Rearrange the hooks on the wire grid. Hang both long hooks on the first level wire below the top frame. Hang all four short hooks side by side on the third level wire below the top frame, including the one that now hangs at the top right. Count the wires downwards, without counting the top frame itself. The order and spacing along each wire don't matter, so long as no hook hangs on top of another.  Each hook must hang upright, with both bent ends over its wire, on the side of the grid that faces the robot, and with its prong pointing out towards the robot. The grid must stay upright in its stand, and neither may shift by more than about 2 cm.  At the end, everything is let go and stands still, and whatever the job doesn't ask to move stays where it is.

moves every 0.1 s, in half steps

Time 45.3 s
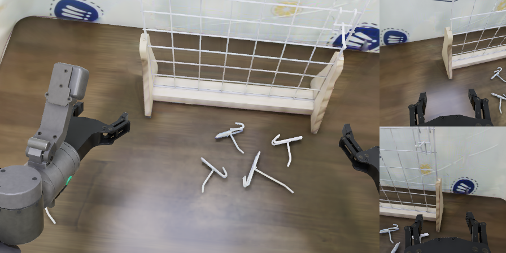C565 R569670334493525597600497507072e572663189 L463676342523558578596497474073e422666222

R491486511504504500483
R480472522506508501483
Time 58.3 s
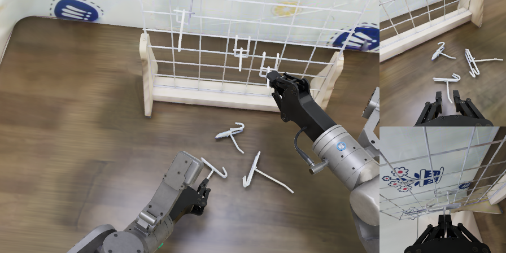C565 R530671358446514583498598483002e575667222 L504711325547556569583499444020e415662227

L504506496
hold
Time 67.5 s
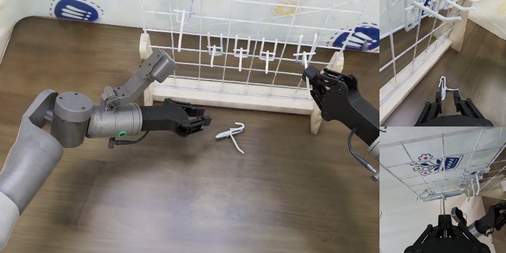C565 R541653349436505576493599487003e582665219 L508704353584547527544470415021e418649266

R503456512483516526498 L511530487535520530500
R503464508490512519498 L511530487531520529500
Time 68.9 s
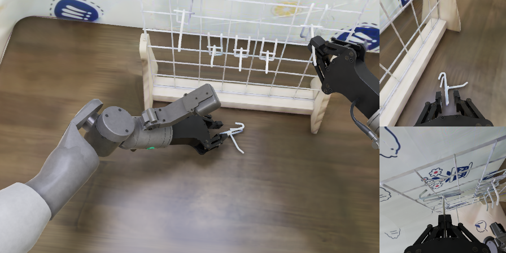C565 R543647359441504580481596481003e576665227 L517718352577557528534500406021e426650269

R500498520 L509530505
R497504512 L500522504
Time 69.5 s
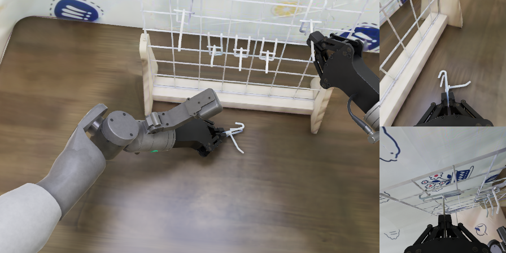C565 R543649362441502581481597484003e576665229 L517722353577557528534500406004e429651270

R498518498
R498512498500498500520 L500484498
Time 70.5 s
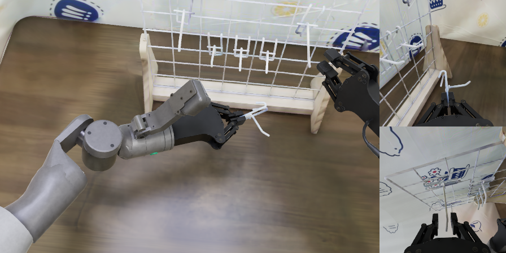C565 R548652351442501581486598489021e578666217 L525689346592521534534500406004e419653260

R493544418522506463500 L525416471513496454497e511534455
R479552414522506461500e477500398 L525422471513498456497e520534460
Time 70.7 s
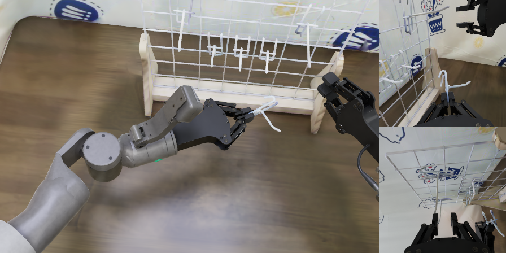C565 R548656343444502583501600499021e577666208 L528679343594504535535500406004e420656256

R473550418524508463500e479492400 L523426473512498459497
R474546424522508465500 L516442480509498469497
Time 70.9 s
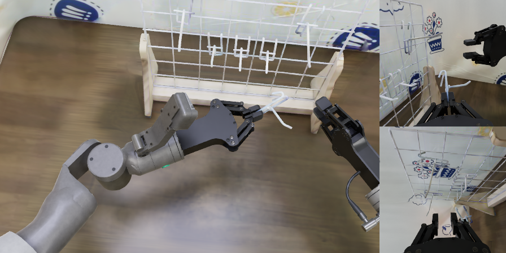C565 R546659337447501585513599507021e576666200 L530673341593492535535499406004e422659254

R472548427520504466500 L512458485506498477497
R478536442515502474500 L507478493503498488497
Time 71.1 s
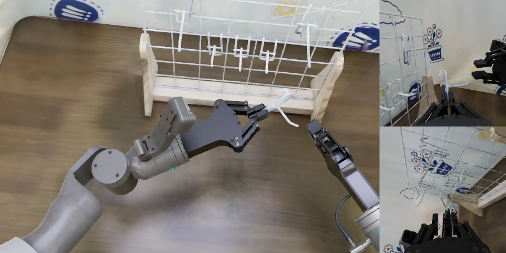C565 R543664329449500586528595516021e576663191 L531668340592483535536498407004e423660252

R483530456510502481500 L502494498
R492514477505502491500
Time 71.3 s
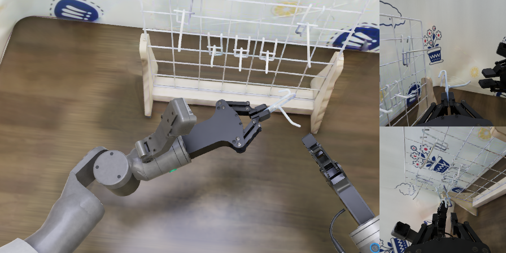C565 R542666326450500587534592519021e576662187 L531668339592482535536498407004e424660252

R495508490
hold
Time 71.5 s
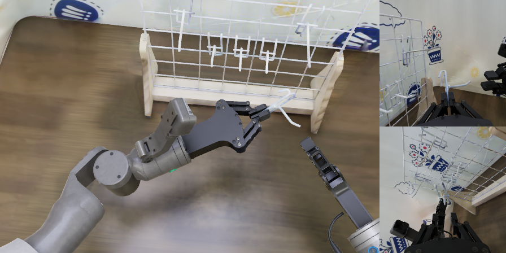C565 R542667325450501587534592519021e576661187 L531668339592482536536498407004e424660252

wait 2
R488500519502500500500
R478502543504498500500
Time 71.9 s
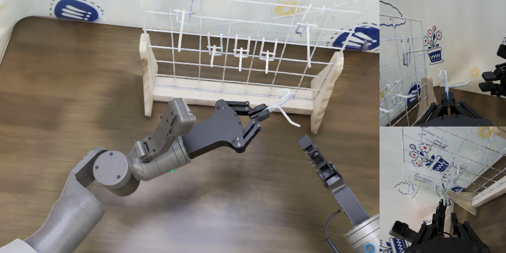C565 R540667327450500587534592519021e576662189 L531668339592482536536498407004e424660252

R477500547
R480498538
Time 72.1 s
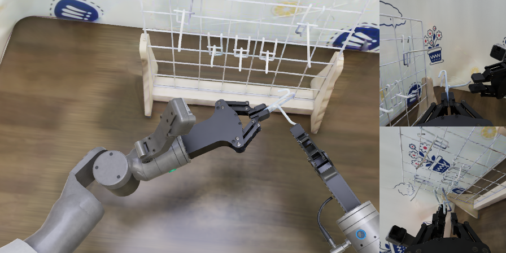C565 R538667332450499586533592520021e575664193 L531668339592482536536498407004e424660252

R485498526
R490500519
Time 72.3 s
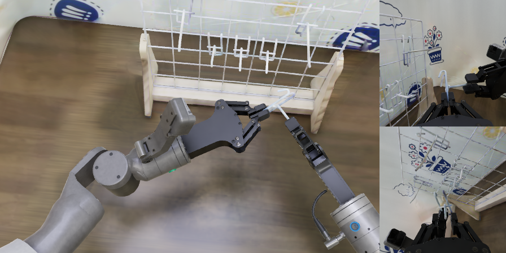C565 R537667334449499586533592520021e574665196 L531668339592482536536498407004e424660252

R495500513500500500479
R499500506500500500479
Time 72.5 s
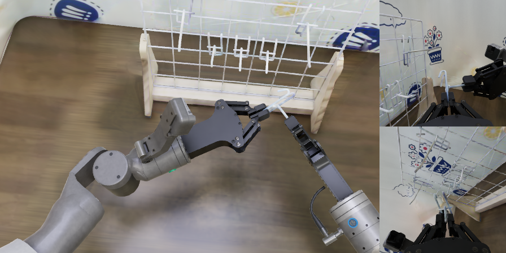C565 R536667335450499586533592520007e574665196 L531668339592481536536498407004e424660252

R500502502500500498490
hold
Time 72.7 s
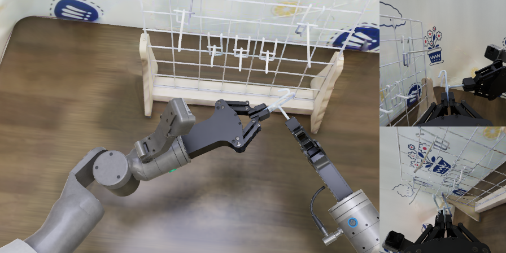C565 R536667335450499586534592520003e574665197 L531668339592481536536498407004e424660252

L500502500500500500519
L500502500500500500519
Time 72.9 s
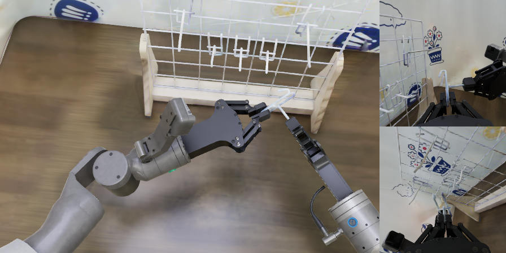C565 R536667335450499586534592520003e574665197 L531668339591481536536498407013e424660252

L485504494500500500514
L473506489
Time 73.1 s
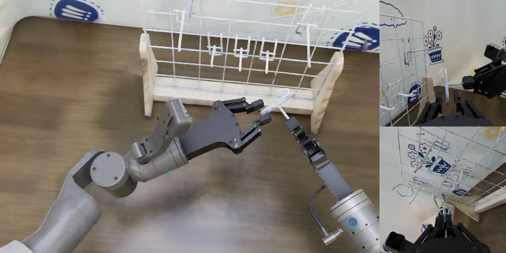C565 R536667335450499586534592520003e574665197 L529668339591481536536498407021e422660251

L454510483500500500508
L443510476500502500508
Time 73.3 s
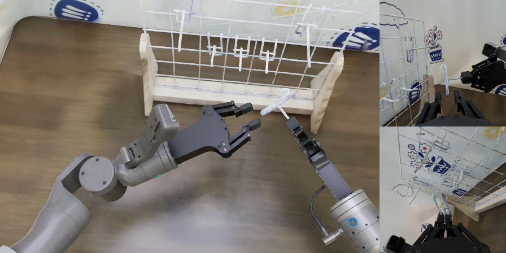C565 R536667335450499586534592520003e574665197 L524669337591481536536498407025e419660249

R502500504499504494498 L426516470500500500512
R503500510501506488498 L416518467500500500508
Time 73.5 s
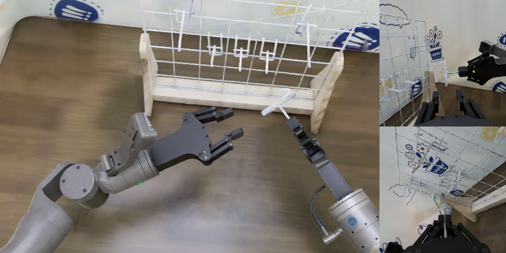C565 R537668336451502587538591519003e574665197 L516671334591481536536498407033e414658245

R503496514502508482498 L430518469498500502512
R506496519501512476498 L447512477500500502509
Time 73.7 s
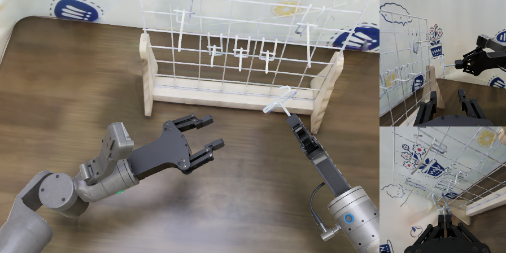C565 R537668337453504588543588518003e574665197 L510672332591482536536497407038e410657242

R509492525504516465498 L474504487502502500505
R509492529506520459498 L492502497
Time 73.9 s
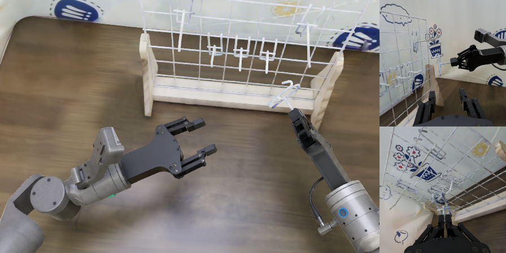C565 R539668340462511592560579515003e574666199 L507673330592482536536498407042e408656241

R509492531506520457498
R507492531504518457498e505504530
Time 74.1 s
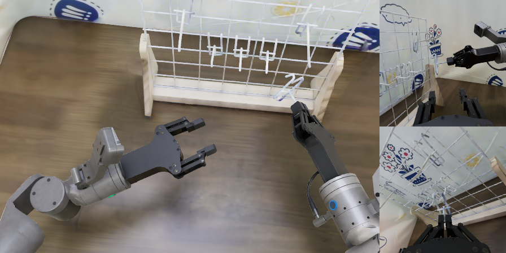C565 R541669344472515595573567511003e573666201 L507673330592482535536498407042e408656241

R508490533504518457498
R508490533506518457498
